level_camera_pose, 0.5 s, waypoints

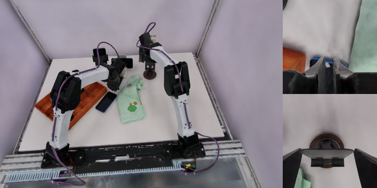R 58 717 775, 14 71 69, 99 -6 -14, 86. L -175 802 602, -4 91 40, 92 19 -35, 11. Camera 835, 0 82 58, 100 0 0
R515679444514571569599494486086 L456700401496591540592519465011

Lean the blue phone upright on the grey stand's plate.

R512661432504567574600500495086 L450707395491593535593520471011
